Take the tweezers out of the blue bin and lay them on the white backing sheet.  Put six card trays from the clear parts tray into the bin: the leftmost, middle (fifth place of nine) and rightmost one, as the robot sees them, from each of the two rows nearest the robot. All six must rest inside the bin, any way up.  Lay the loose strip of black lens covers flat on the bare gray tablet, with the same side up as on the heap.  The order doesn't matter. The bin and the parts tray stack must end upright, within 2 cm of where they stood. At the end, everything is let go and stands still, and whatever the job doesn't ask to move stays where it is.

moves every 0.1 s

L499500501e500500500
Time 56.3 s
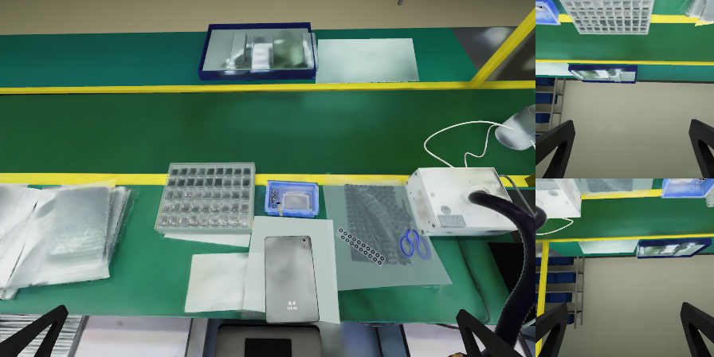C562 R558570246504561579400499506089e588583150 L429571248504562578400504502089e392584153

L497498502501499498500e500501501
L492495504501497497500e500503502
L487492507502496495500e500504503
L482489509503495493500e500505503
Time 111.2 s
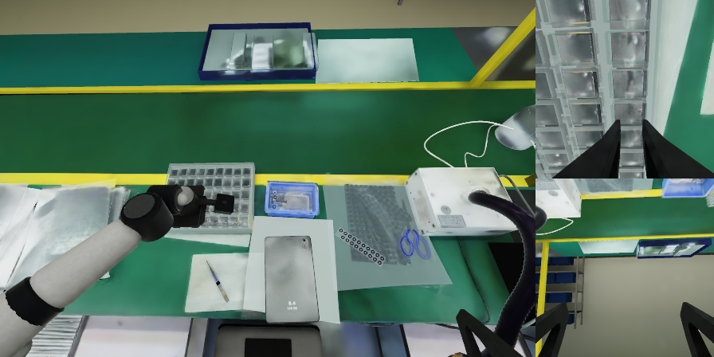C562 R558570246504561579400499506089e588583150 L449649298505600499499499400017e408573223

L500506500
L499507500500500501500
L500508500500500502500
L501507499
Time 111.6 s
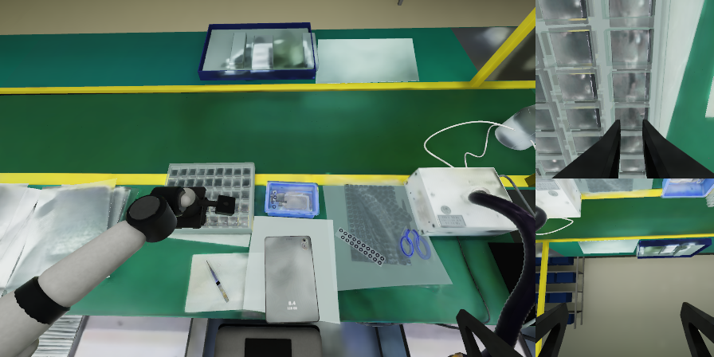C562 R558570246504561579400499506089e588583150 L449652299503600499499499400017e409574223

L502506500
L499505500
L499505499500500501500
L500503500
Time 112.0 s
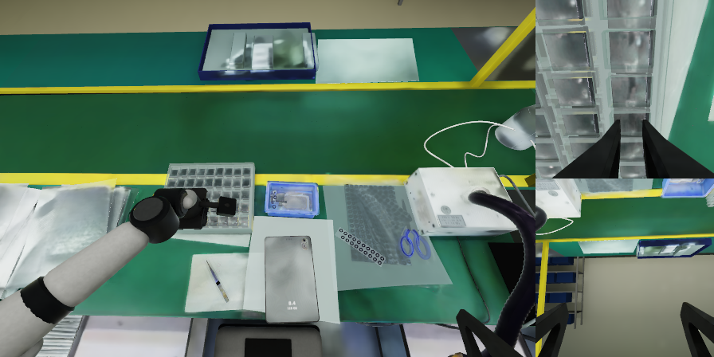C562 R558570246504561579400499506089e588583150 L449653299502600499499499400017e409575223

L501502500
hold
hold
hold
L500500500500499500511
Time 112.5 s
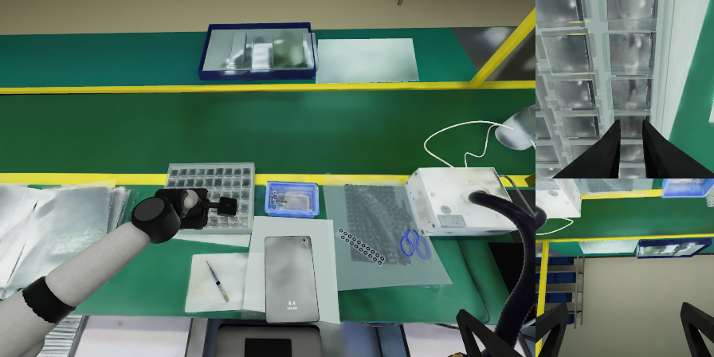C562 R558570246504561579400499506089e588583150 L449653299502600500499500400019e409575224

L500500499500499500511
L501500499500500500506
L501500500
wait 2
L500501500
L500502500
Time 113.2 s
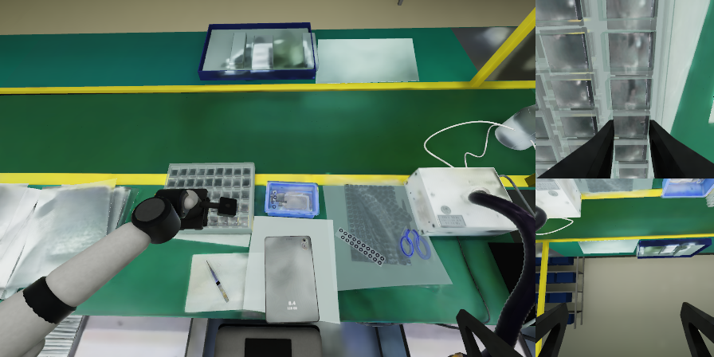C562 R558570246504561579400499506089e588583150 L449654299502600500500500400027e410575224

L500503500500500501500
L500503501
L501503500
L500503499
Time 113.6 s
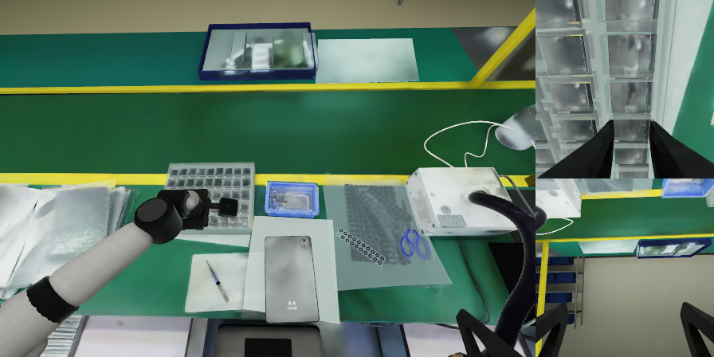C562 R558570246504561579400499506089e588583150 L449654299501600500499500400027e410575224

L500503499
L500503499
L500503499500500501495
L500503499500500501495
L500502499499500500495
L499502499499500500495
